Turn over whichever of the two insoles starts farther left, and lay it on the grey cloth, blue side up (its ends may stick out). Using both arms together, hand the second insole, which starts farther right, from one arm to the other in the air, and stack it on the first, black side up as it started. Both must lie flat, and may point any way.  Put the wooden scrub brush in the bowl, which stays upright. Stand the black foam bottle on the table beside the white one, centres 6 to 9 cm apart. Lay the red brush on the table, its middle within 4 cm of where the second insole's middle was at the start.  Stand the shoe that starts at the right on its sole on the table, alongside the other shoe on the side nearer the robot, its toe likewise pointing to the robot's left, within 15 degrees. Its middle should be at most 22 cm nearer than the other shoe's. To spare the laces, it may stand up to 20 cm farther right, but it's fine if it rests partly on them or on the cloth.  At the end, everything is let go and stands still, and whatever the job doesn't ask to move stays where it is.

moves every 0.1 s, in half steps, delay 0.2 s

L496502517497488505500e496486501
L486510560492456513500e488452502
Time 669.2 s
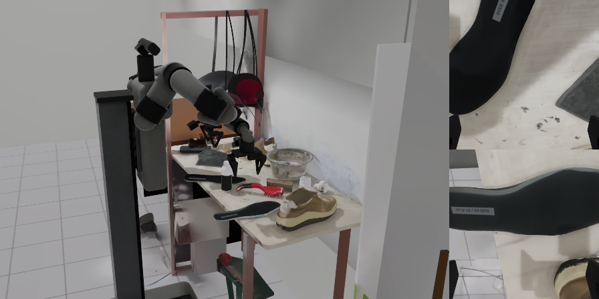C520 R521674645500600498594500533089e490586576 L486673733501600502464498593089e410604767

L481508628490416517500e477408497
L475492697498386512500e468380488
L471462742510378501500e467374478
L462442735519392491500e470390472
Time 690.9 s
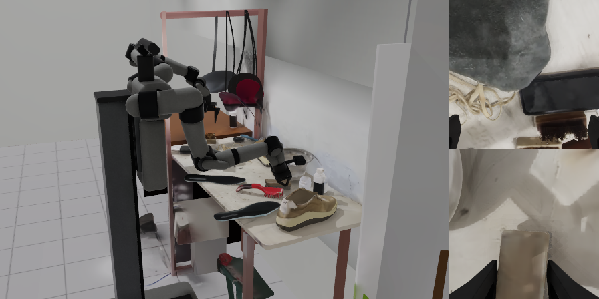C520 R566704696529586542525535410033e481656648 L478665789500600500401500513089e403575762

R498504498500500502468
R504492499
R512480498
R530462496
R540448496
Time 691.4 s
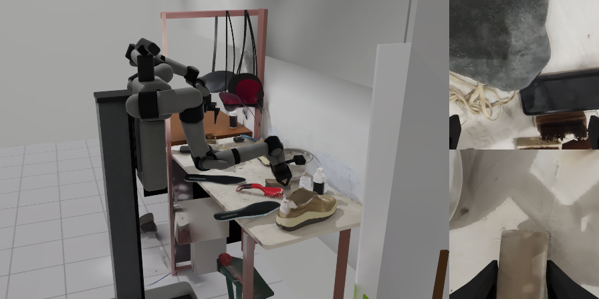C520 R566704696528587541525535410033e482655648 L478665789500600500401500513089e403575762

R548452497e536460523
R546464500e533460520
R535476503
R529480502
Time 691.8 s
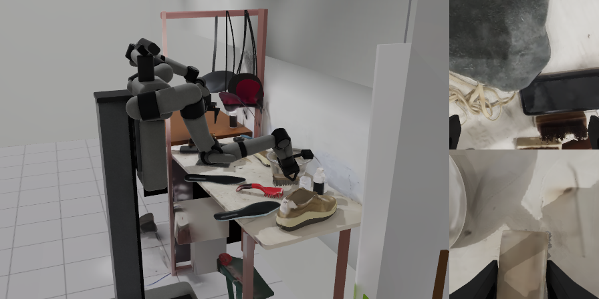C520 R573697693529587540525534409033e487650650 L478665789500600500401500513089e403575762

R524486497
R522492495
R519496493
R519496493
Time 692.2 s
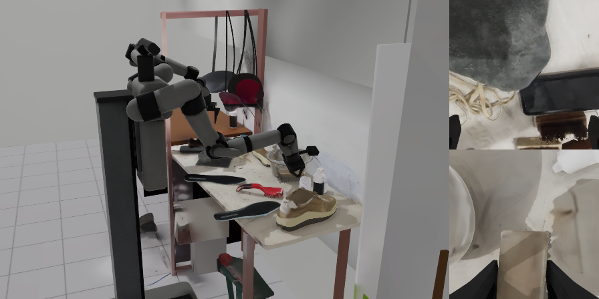C520 R578693694528587542525535410033e492645651 L478665789500600500401500513089e403575762

R517494494
R514494496
R513496494
R515496494
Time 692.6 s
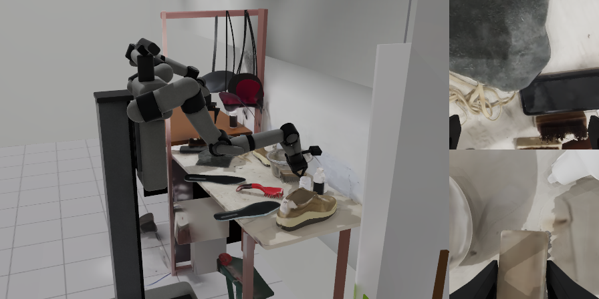C520 R581693694528587542525535410033e495642650 L478665789500600500401500513089e403575762

R515496494e507488505
R510496497
R504496501
R499494510
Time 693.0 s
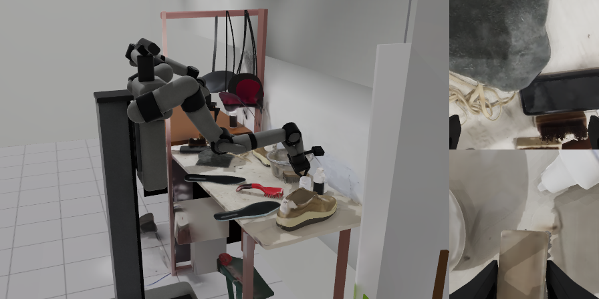C520 R584693692528587541525534409033e497640650 L478665789500600500401500513089e403575762

R501496506
R501496506
R499496506
R501498504
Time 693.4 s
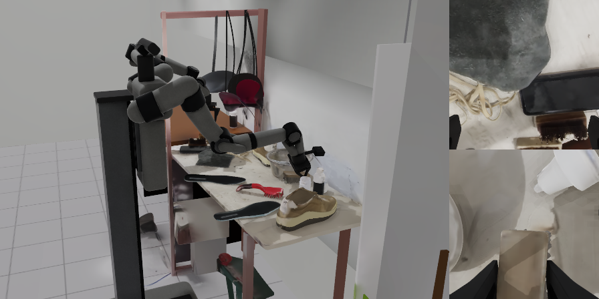C520 R584693691528587540525534409033e497640650 L478665789500600500401500513089e403575762

hold
hold
hold
hold
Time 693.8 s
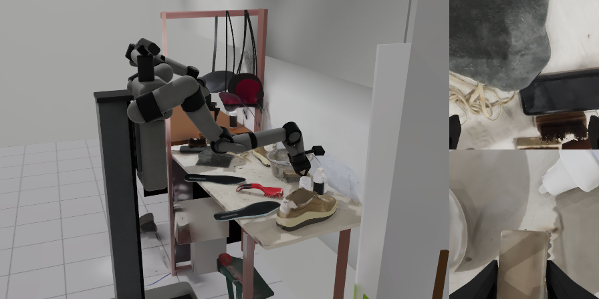C520 R584693692528587541525535410033e497640650 L478665789500600500401500513089e403575762

R501488510499496496490
R505476520501492492490
R512448543502484486490
R522424556501478480490
R527408565500474474490
R525408565500474474490
R519420564501474476490
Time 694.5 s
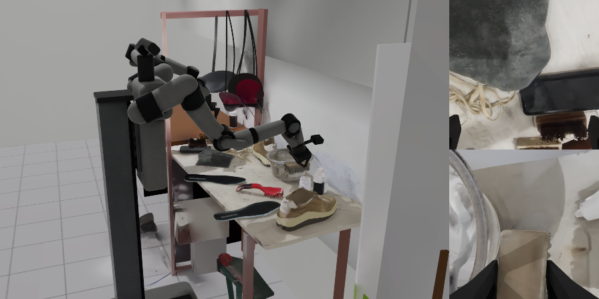C520 R586682702531583547540533414033e499636651 L478665789500600500401500513089e403575762

R519426562501474476490
R504448560499474476490
R494470557499476478490
R481498553499478480490
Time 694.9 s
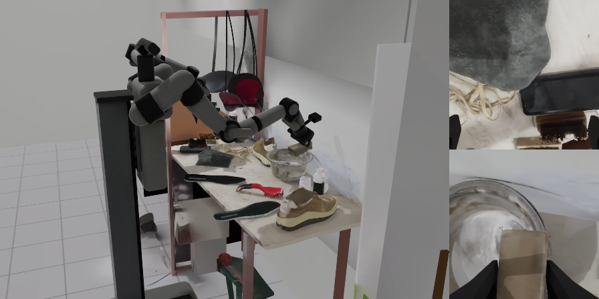C520 R590665717536576555561526425033e503629651 L478665789500600500401500513089e403575762

R474518548500480482490
R469526551500480482490
R469524553500480482490
R469518555499480480490
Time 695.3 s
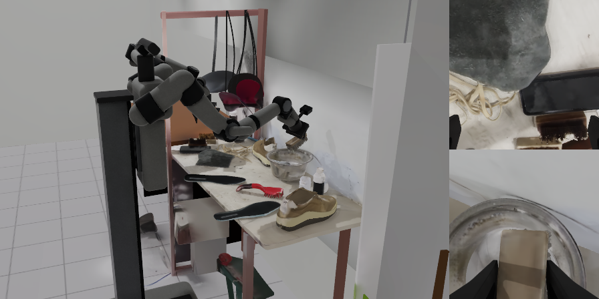C520 R585664730537570561575517436033e502629651 L478665789500600500401500513089e403575762

R469520555499480480490
R470530549500482486490
R471542538499484490490
R475550526499490492490
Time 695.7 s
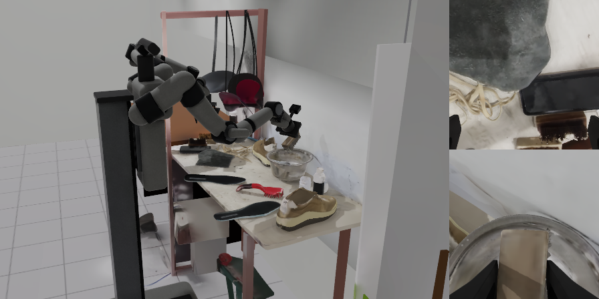C520 R580666741537564567585505447033e500632651 L478665789500600500401500513089e403575762

R480556517499494496490
R487566506
R488566504
R492540503
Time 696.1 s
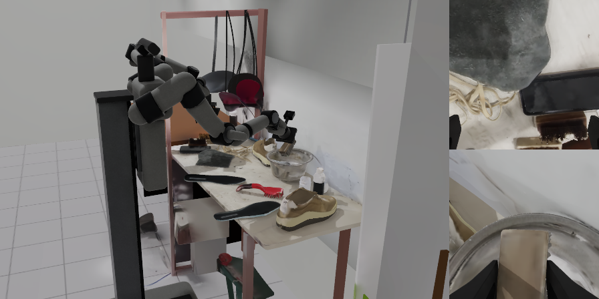C520 R577675746536562569588501453033e499634652 L478665789500600500401500513089e403575762

R494530503
R498532500
R496534501
R496524501
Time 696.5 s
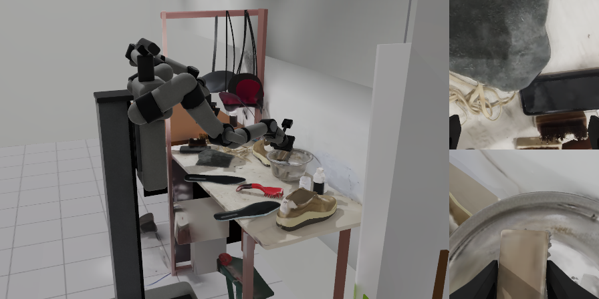C520 R575684747535563569589501454033e497635654 L478665789500600500401500513089e403575762

R496520503
R496518503
R496516501
R498512500
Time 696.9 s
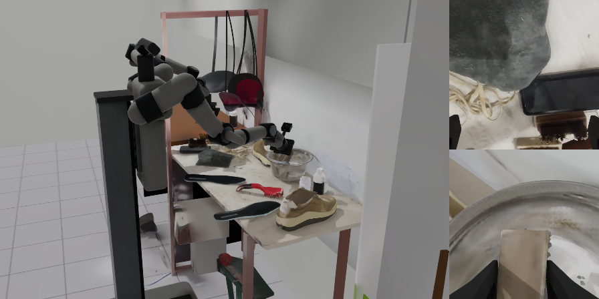C520 R574689747535563569589501454033e497634655 L478665789500600500401500513089e403575762

R498514500
R498514498
R498510500
R500510500
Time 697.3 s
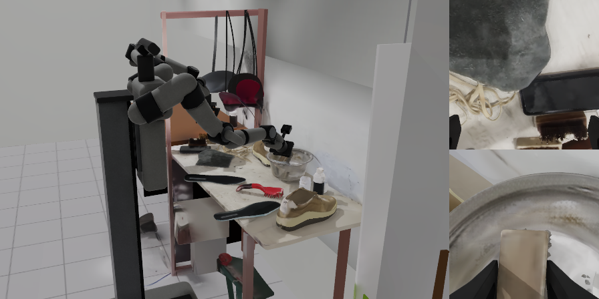C520 R574691747535563569589501454033e497634656 L478665789500600500401500513089e403575762

R498508500
R498504498
hold
hold
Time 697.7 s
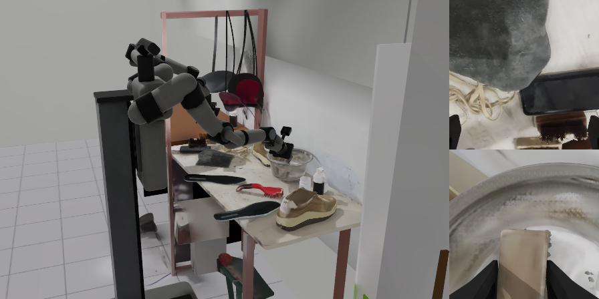C520 R574693747535563569588501453033e497634657 L478665789500600500401500513089e403575762

hold
hold
hold
hold
hold
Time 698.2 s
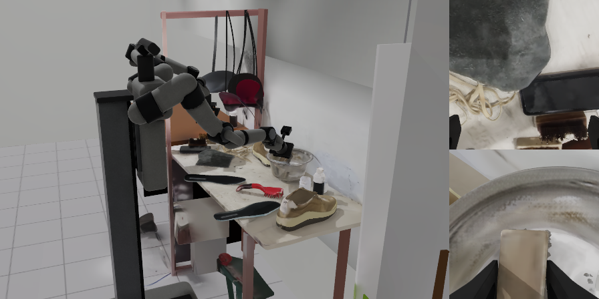C520 R574692747536563569588501453033e497634657 L478665789500600500401500513089e403575762

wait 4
R500500500500502500516
R500500500500502500516
R500500500500500500515
R502502500
hold
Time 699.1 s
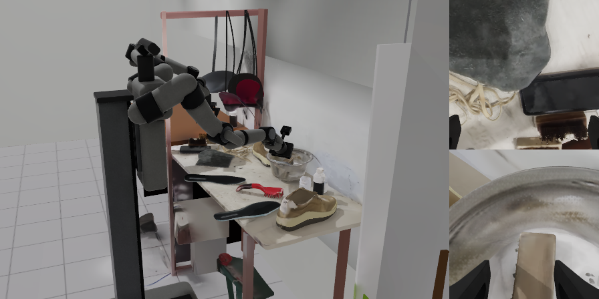C520 R574692747536563569588501453045e497634657 L478665789500600500401500513089e403575762

R500504498
hold
R504476499
R506454497
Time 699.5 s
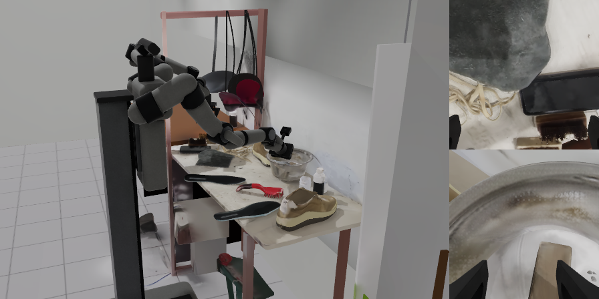C520 R574693747535563569588502453047e497634656 L478665789500600500401500513089e403575762

R512412496
R515394492
R517404490499500496540
R511424492501500496540
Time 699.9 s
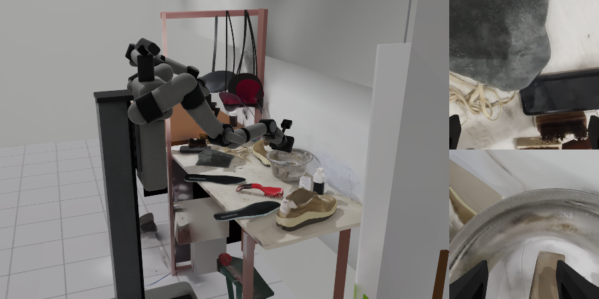C520 R574685747534564569588503453047e497635654 L478665789500600500401500513089e403575762

R503466494500500500528
R501494494498500500508
R500504498
R498504498
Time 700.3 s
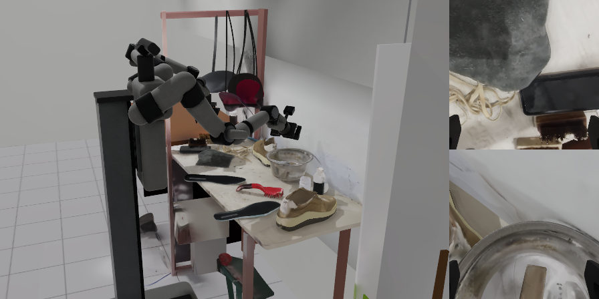C520 R576668746536562570588501453087e499633652 L478665789500600500401500513089e403575762

R498504498
R498504498
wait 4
R495496507500496498500e500500500
R481486523499484490500e501498496
R456472545497466478500e503498492
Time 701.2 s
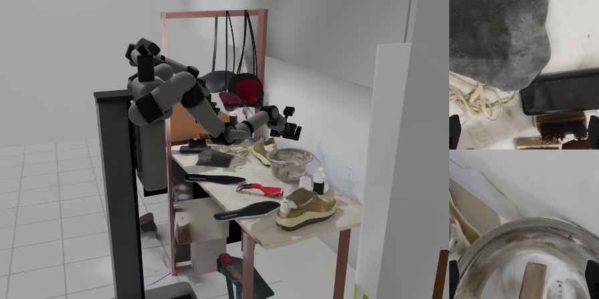C520 R576669746536563569588501453088e499633651 L478665789500600500401500513089e403575762

R430460562496448468500e506496485
R396462569491432465500e508494483
R361486560483420464500e507494477
R328516540477412463500e506496473
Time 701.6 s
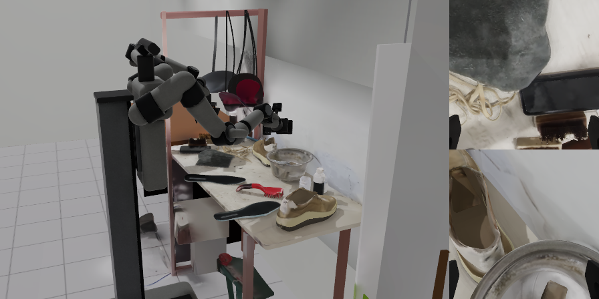C520 R563666756524561575597485481088e500633649 L478665789500600500401500513089e403575762

R306546511467406464500e508494469
R298576469459404467500e507494467
R307594430453404470500e507492465
R326604393450410473500e505492465
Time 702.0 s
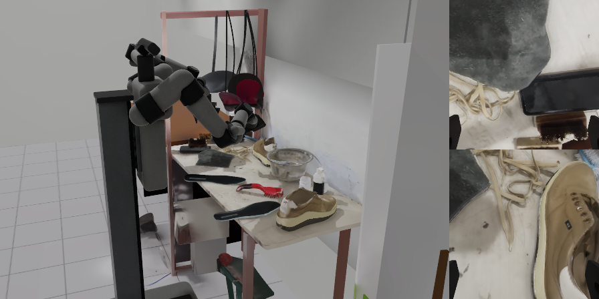C520 R524672762492574567581466548088e501632644 L478665789500600500401500513089e403575762

R355600371448418475500e506492467
R388584364452430476500e504492469
R420564376461442479500e504492473
R448544400470458486500e503494479
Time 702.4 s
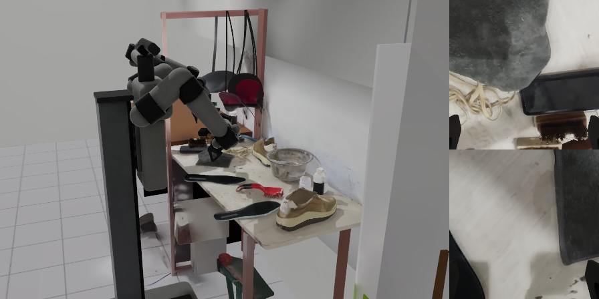C520 R488693740477594524528483594088e502631638 L478665789500600500401500513089e403575762

R478522441483476490500e502494488
R497504478493490495500e501496496
R502496498
R500496502
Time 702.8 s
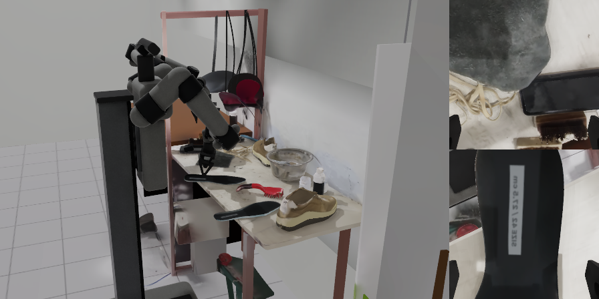C520 R478702722481598501503500600088e502630634 L478665789500600500401500513089e403575762

R503496504
R501494504
R503496504
R502496502
hold
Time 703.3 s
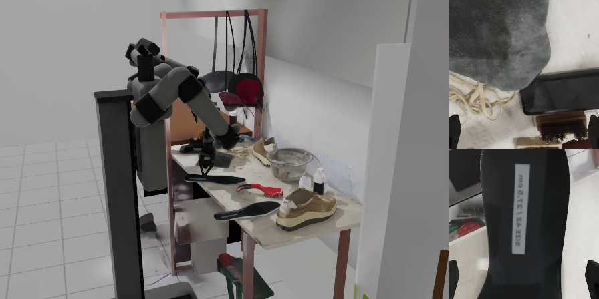C520 R478702722482598500502500600088e502630634 L478665789500600500401500513089e403575762

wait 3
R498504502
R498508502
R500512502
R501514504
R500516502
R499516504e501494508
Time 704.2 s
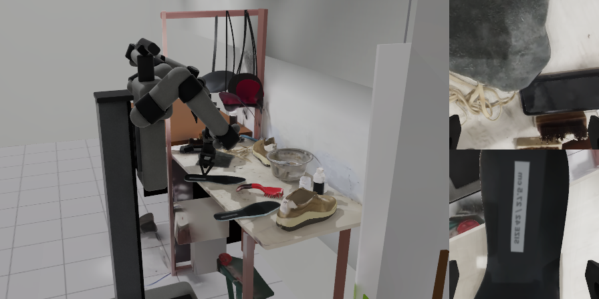C520 R479703722483599500501500600088e502630634 L478665789500600500401500513089e403575762

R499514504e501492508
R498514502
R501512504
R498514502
